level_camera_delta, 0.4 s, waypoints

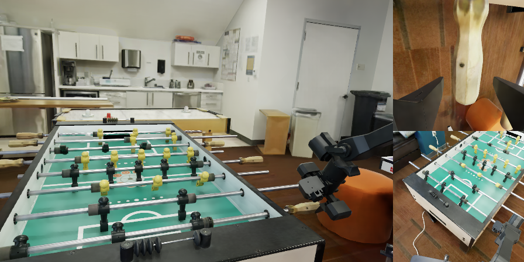R 388 386 771, -8 87 48, -31 -48 82, 55. Camera 489, 1 22 97, 100 -6 0

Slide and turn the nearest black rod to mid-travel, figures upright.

R497527517500500500488
